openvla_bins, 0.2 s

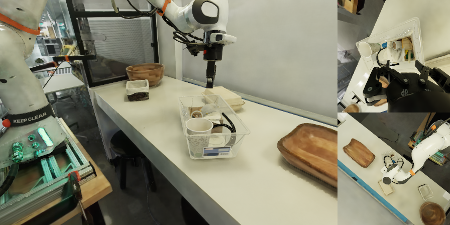R 173 -99 705, -4 99 16, 29 -14 95, 88. Camera 406, -6 -89 -45

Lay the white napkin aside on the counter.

128 130 128 128 128 128 247
